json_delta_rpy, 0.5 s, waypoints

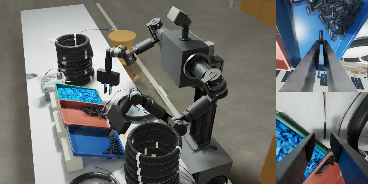R 438 -232 82, 9 8 -99, -71 71 -1, 29. L 561 249 127, 52 0 -85, -17 98 -10, 6. Camera 830 1476 1274, -28 -78 -56, -94 34 0

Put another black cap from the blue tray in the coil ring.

{"right": {"position": {"x": 0.1, "y": -0.1, "z": 0.1}, "rotation": {"roll": -0.1, "pitch": 0.1, "yaw": -0.1}, "grip": 0.35}, "left": {"position": {"x": -208.5, "y": -216.7, "z": -48.6}, "rotation": {"roll": -9.0, "pitch": 11.5, "yaw": -14.8}, "grip": 0.03}}
